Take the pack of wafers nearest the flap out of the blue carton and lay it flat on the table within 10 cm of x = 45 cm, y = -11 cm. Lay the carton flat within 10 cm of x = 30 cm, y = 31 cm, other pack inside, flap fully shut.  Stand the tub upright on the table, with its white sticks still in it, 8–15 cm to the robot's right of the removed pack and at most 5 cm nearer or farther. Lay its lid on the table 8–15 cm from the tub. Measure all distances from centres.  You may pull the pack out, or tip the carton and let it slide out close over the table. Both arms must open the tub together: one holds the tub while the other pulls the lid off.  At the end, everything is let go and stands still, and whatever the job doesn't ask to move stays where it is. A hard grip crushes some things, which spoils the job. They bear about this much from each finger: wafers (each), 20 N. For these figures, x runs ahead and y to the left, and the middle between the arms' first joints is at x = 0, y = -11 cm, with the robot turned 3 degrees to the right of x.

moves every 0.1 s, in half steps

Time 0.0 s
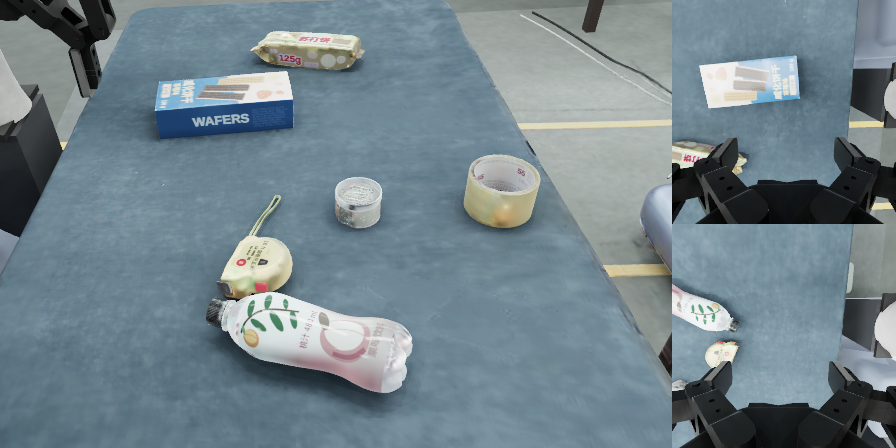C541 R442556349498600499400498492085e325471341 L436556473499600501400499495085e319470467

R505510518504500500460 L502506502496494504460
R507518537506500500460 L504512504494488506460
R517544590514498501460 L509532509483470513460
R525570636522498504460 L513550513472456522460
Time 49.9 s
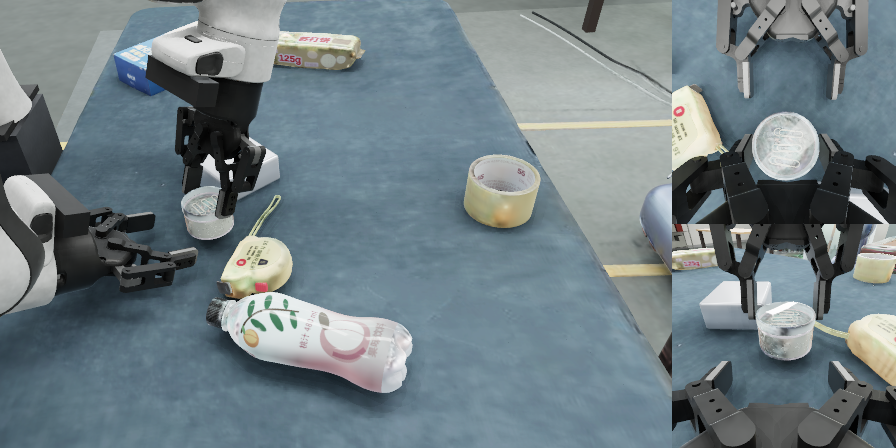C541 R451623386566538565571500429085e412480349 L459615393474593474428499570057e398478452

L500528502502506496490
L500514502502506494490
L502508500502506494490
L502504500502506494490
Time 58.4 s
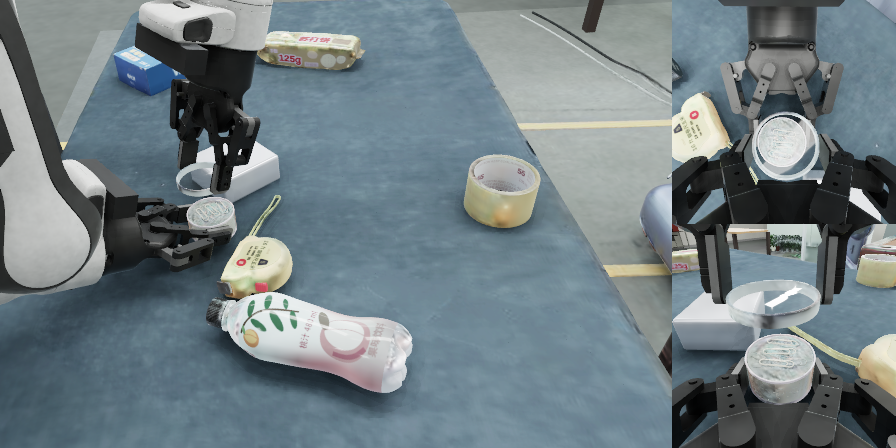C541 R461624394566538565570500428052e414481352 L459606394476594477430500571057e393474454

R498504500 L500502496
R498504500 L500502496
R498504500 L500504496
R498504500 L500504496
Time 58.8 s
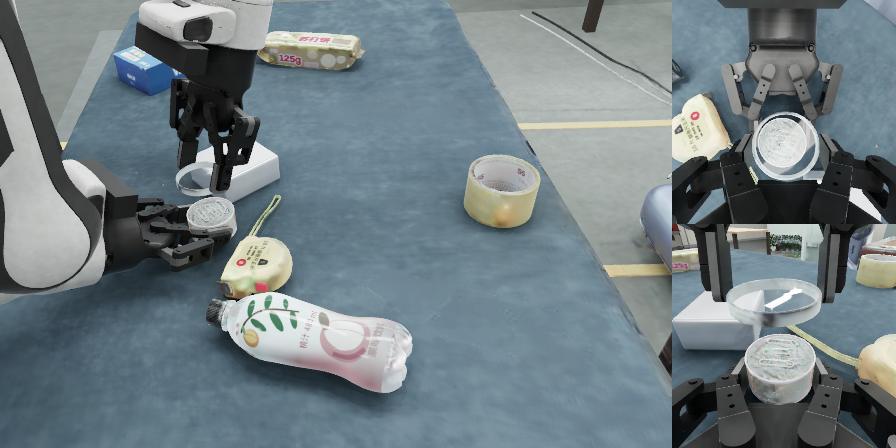C541 R460624394566538565570500428052e414481352 L459606394476594476430500571057e393474454

R498504500 L502504498
L502504498
L502504498
L502504498
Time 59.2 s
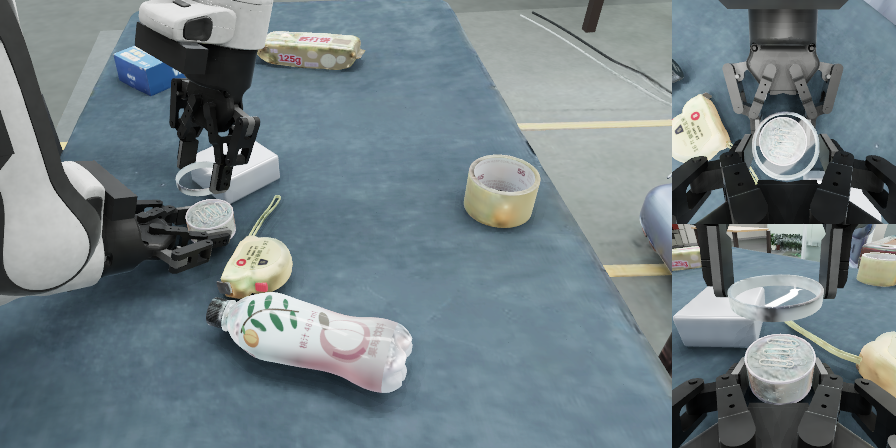C541 R460624393566538564570500428052e414481352 L459606394476594476430500571057e393473454

L502504498
L502504498
L502504498
L485508511
L470514522
L440522547
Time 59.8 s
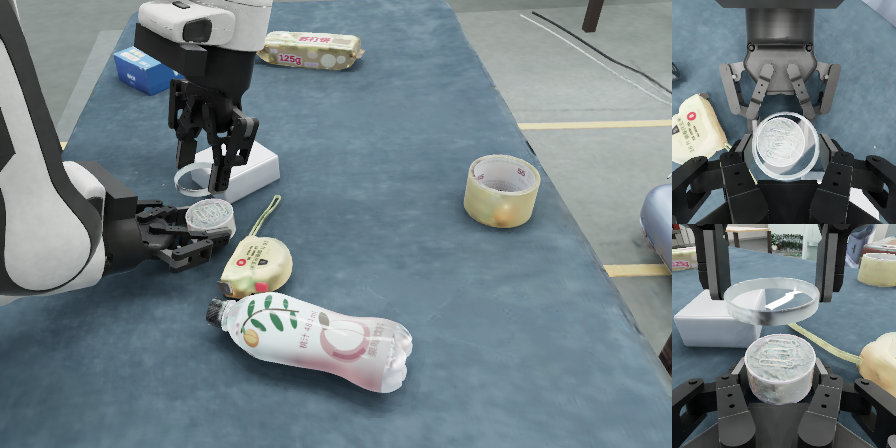C541 R460624394566538565570500429052e414481352 L457607395475594477430499571057e392473454

L412528569
L395528584
L384520591496500494490
L395518584497500492490
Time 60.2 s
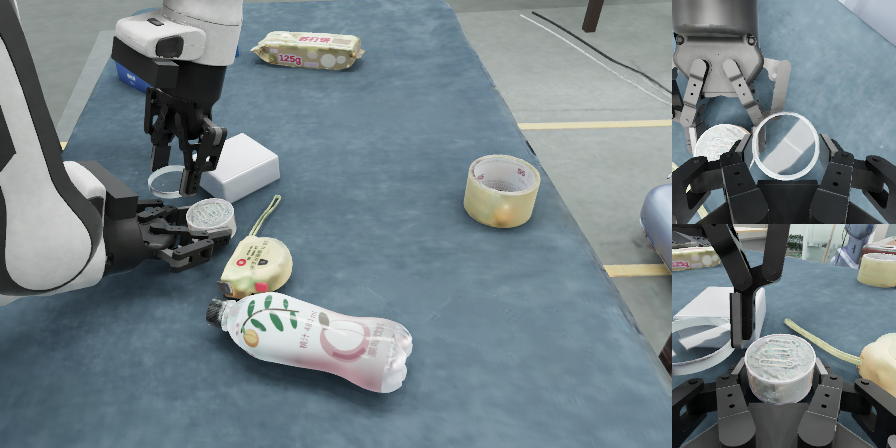C541 R460624394566538565570500429052e414481352 L445614404472593478430496572057e390472456

L410520573497500492490
L436530553497498492490
L455540537497498492490
L474536524497498492490
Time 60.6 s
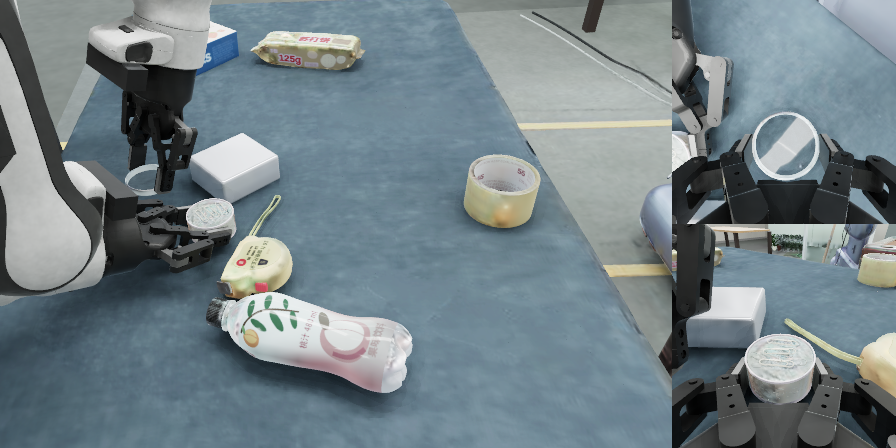C541 R460624394566538565570500429052e414481352 L436619411473594478430497571057e386470457

L485534515496500494490
L491528509496500496490
L496524506
L498518506496498496490
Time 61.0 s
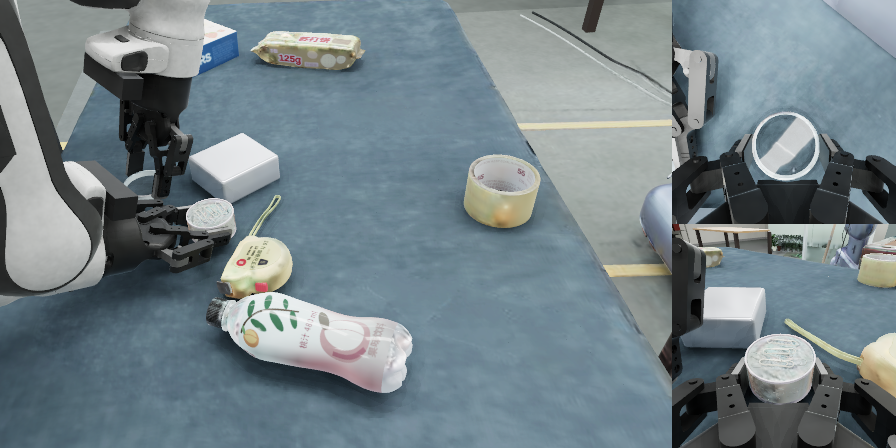C541 R460624394566538565570500429052e414481352 L434623412474594478430497572057e388471456

L500512504494498496490
L500508504494500496490
L500508504
L500508504
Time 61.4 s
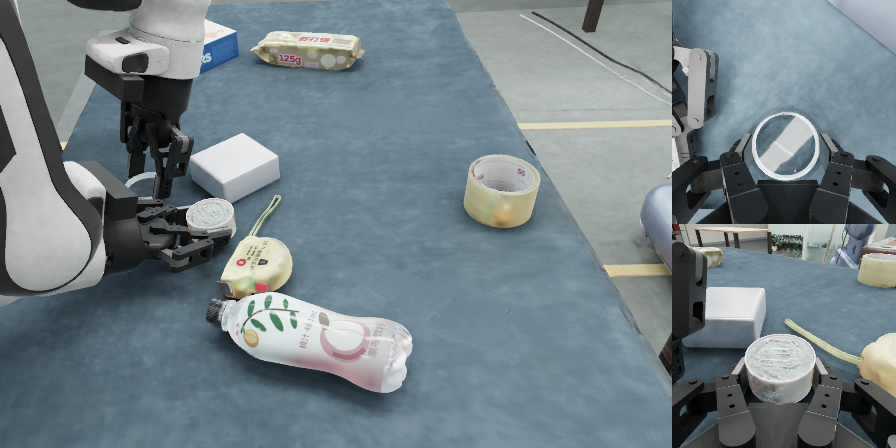C541 R460624394566538565570500429052e414481352 L435623412474594477430499572057e389471456

L498508506
L496506506
L496502504
hold
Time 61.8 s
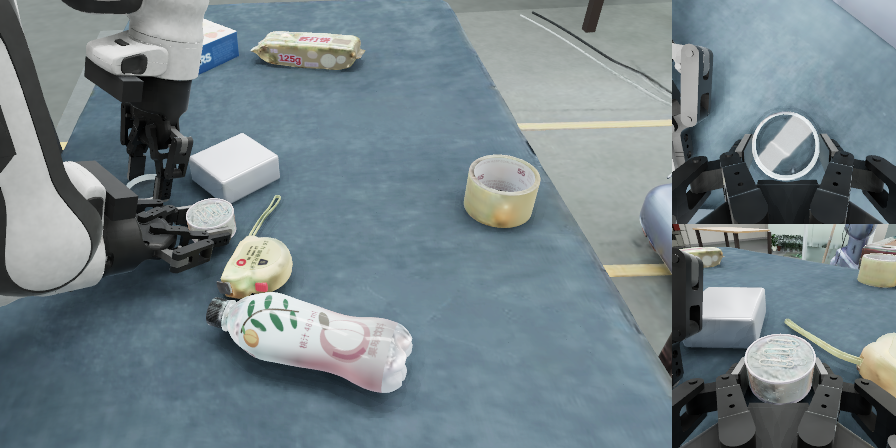C541 R460624394566538565570500429052e414481352 L434624413475594476430500572057e389471456

hold
hold
hold
R500500502500500500533 L500498500500498500521
R500500502500500500533 L500498500500498500521
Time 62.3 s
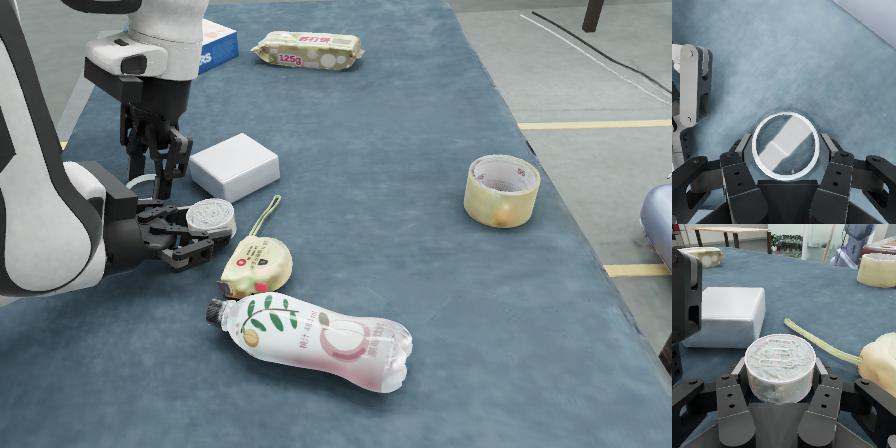C541 R460624394566538565570500429057e414481351 L434624413475594476430500571060e389471456

R500500502500500500533 L500498500500500500521
R500500500500500500524 L500498500502500500515
R498500500500500500512
hold
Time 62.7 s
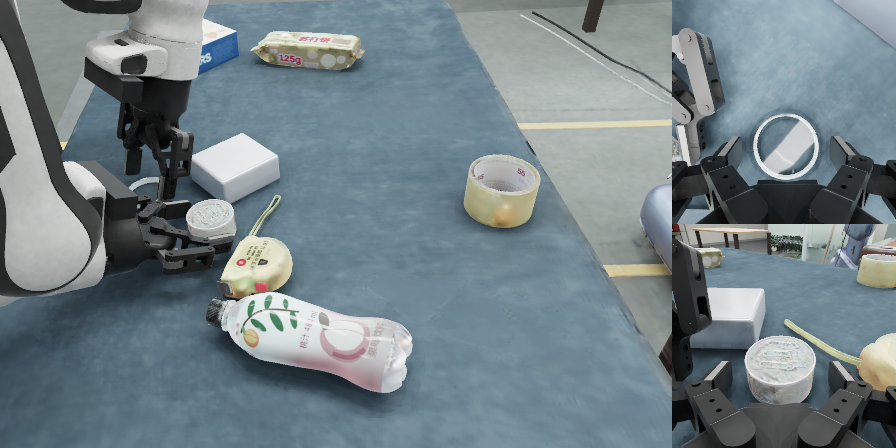C541 R460624394566537565570500429085e414481351 L434624413476594476430500571078e389471456

hold
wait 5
R494498496 L500488502
R489494491 L500478502
R478480480 L500452504
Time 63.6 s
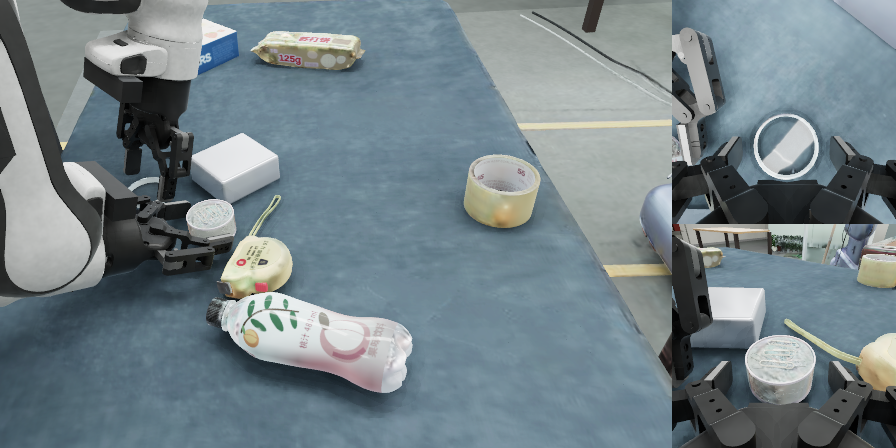C541 R460624393566538565570500429085e414481351 L434624413476594476430500571078e388471456

R466468467 L500424506
R463442463 L496392526
R463414461 L494368546
R472382470 L490354569
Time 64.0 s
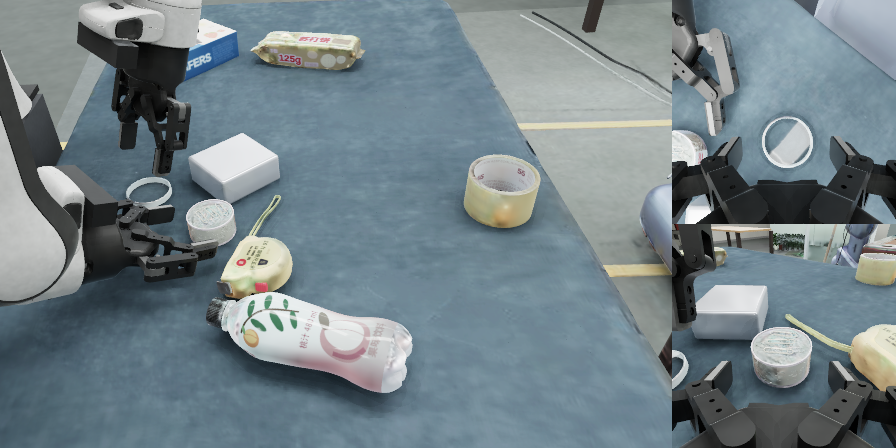C541 R456622389565538565571501429085e410478349 L435611413474594476430499572078e377466459

R478364478 L485352587
R481374484 L482380579
R483392489 L479410565
R481426492 L481452541
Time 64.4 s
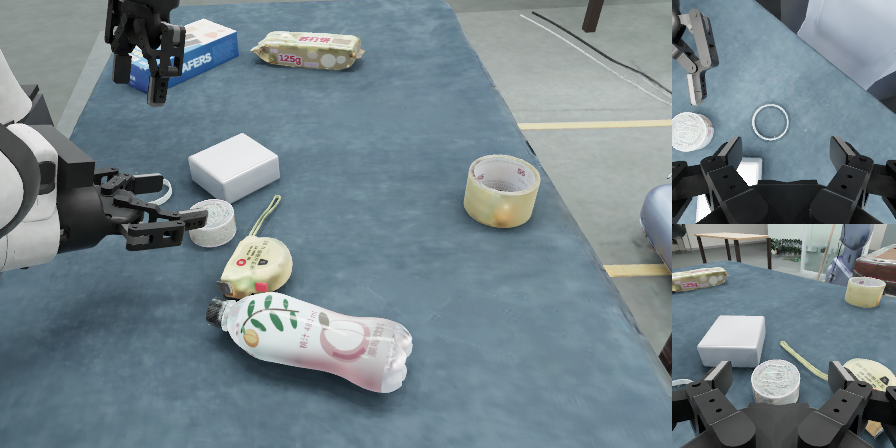C541 R456607387567537565570500428085e393468347 L435593423476594476430500571078e359462463

R478454498 L482480525
R480476502 L487498515
R482486505 L489502513
R486488505 L493500511
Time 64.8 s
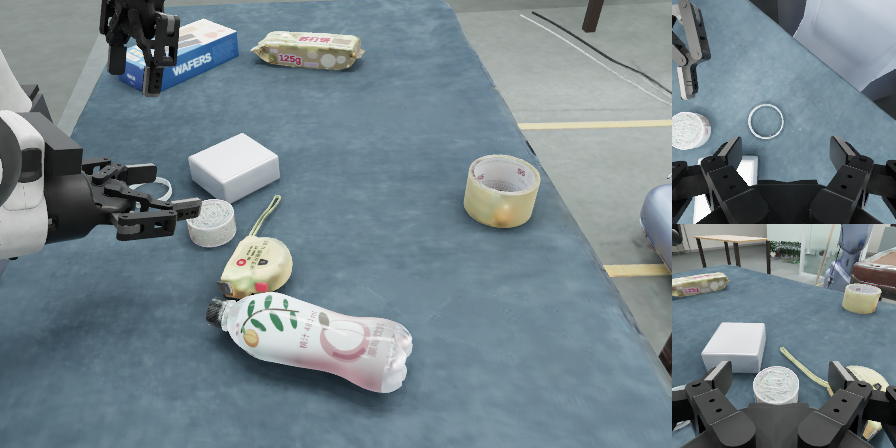C541 R455605386567536565570500428085e387466347 L434592424476594476430500571078e355462464

R486488505 L495500512
R490486503 L495498510
R494484502 L497498508
R498484502 L498498506
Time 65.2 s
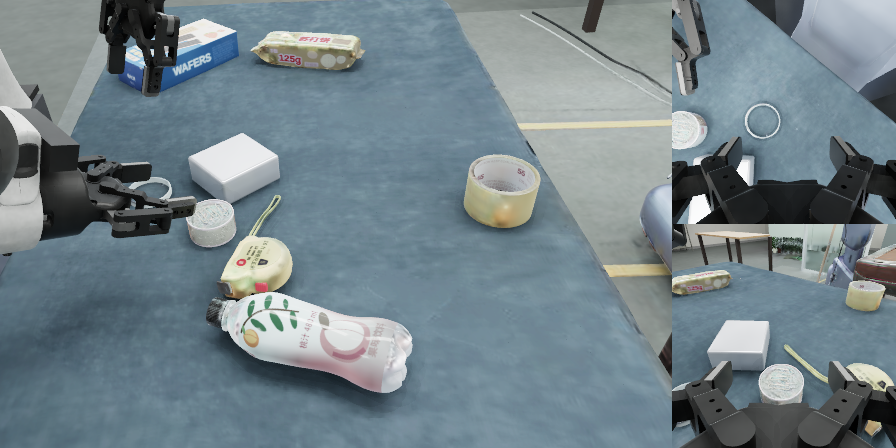C541 R453604387566538565570500429085e385465347 L433592425475594477430499571078e355462464

R500490500 L498498504
R500496500
hold
R502506500
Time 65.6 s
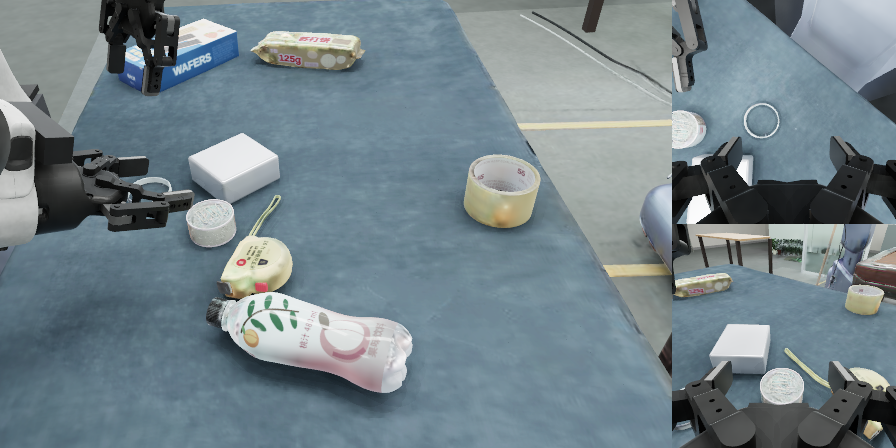C541 R453602387566537565570500429085e382464347 L433592425475594477429499571078e355462464

R502506500
R502506500
R502506500
R502506500
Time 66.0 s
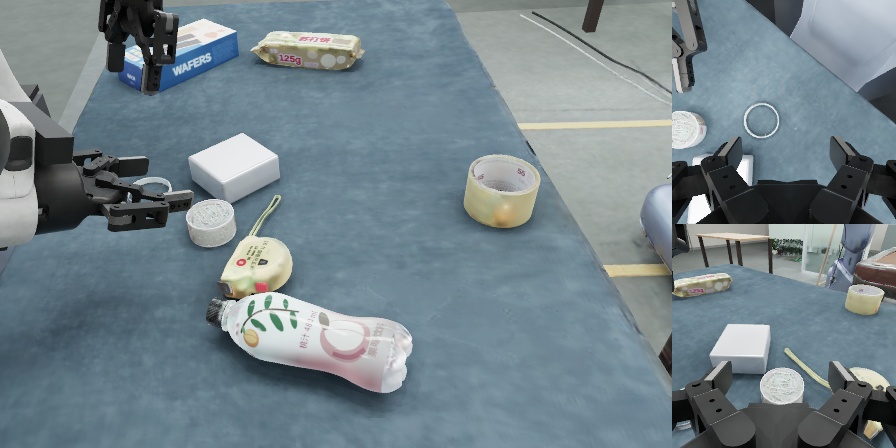C541 R453602387566537565570500429085e382464347 L433592425476594477430499571078e355462464

R502506500
R502506500
R502506500
R502506500
R502506500
R502506500
R502506500
R502504500
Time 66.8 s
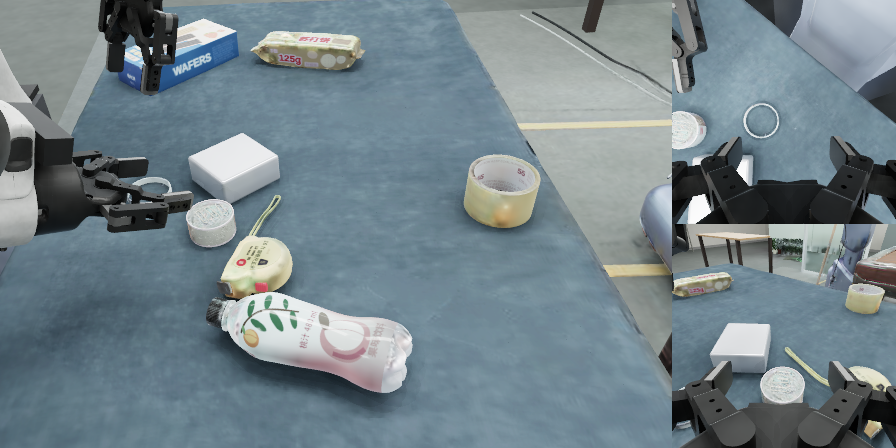C541 R453603387566538565570500429085e382464347 L433592426476594477430500571078e355462464

R504504500
R506502500
R506500500
R506498500
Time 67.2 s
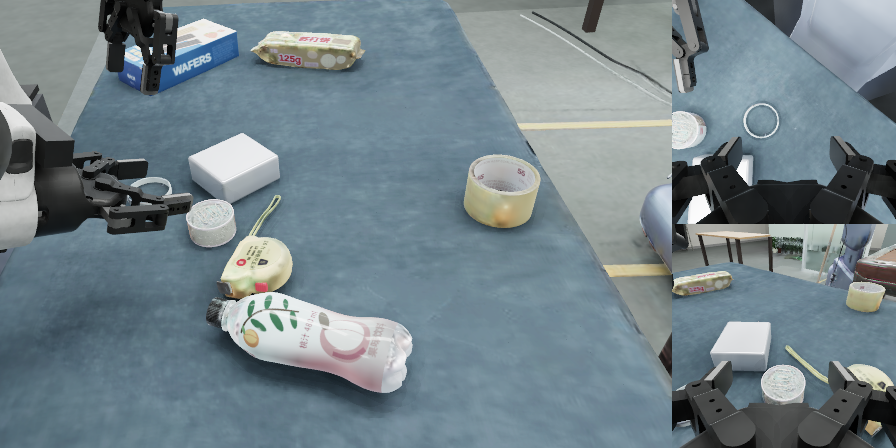C541 R453603387566538565570500429085e383465347 L433592426476594477430500571078e355462464

R506498500
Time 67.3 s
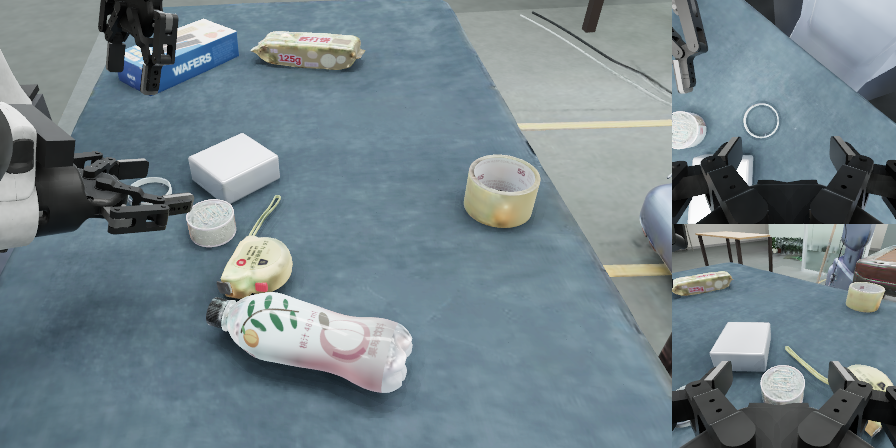C541 R453603387566538565570500429085e383465347 L433592426476594477430500571078e355462464

done
